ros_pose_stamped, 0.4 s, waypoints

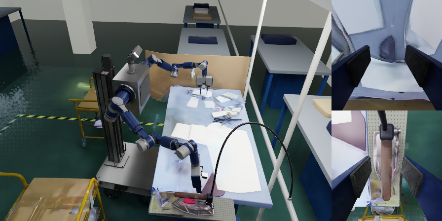R 630 -621 178, 17 2 -98, 12 -99 0, 47. L 545 578 70, 5 0 -100, -100 -5 -5, 53. Base. Head 6 52. Camera 651 -1523 1284, -18 80 -56, 97 22 0
right_pose: {position: {x: 0.6304, y: -0.6207, z: 0.1775}, orientation: {x: -0.994, y: -0.062, z: -0.088, w: 0.007}}
right_gripper: {position: 0.0475}
left_pose: {position: {x: 0.5453, y: 0.5776, z: 0.0701}, orientation: {x: -0.724, y: 0.689, z: -0.016, w: 0.016}}
left_gripper: {position: 0.0533}
base: {forward: 0.0000, left: 0.0000, turn_left: 0.000}
head: {pan: 0.103, tilt: 0.907}

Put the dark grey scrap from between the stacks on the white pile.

right_gripper: {position: 0.0464}
left_pose: {position: {x: 0.5431, y: 0.5879, z: 0.0420}, orientation: {x: -0.713, y: 0.701, z: 0.002, w: -0.001}}
left_gripper: {position: 0.0529}
base: {forward: -0.0001, left: 0.0000, turn_left: 0.000}
